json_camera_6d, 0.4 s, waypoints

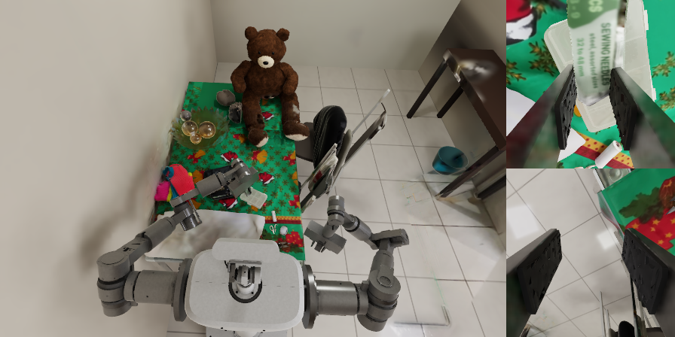R 305 370 1266, -2 56 83, -84 -46 29, 44. L -30 137 1499, 13 50 85, 75 -61 25, 22. Camera 1395, 2 -57 -82
{"right": {"position": [0.305, 0.370, 1.266], "rotation": [-0.543, 0.691, -0.477, -0.840, -0.457, 0.294], "gripper": 0.044}, "left": {"position": [-0.030, 0.137, 1.499], "rotation": [-0.647, -0.609, 0.459, 0.751, -0.612, 0.246], "gripper": 0.022}}

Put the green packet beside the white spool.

{"right": {"position": [0.304, 0.368, 1.266], "rotation": [-0.542, 0.693, -0.475, -0.840, -0.459, 0.289], "gripper": 0.045}, "left": {"position": [0.158, 0.207, 1.428], "rotation": [-0.098, -0.878, 0.468, 0.906, -0.273, -0.323], "gripper": 0.020}}
